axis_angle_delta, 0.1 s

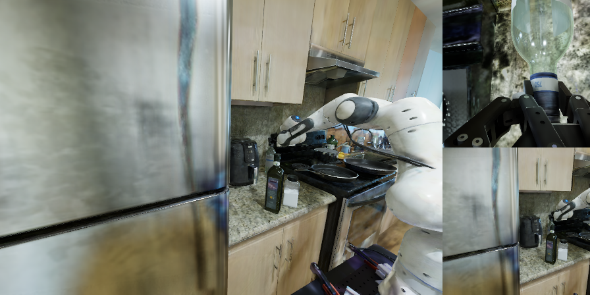R 848 -212 265, 75 -16 -64, 21 98 0, 30. Camera -58 617 484, 91 -37 -21, -38 -93 0

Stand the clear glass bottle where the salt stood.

position: -0.1 0.1 4.4; rotation: 0.28 -0.92 0.28 0.2; gripper: 0.0
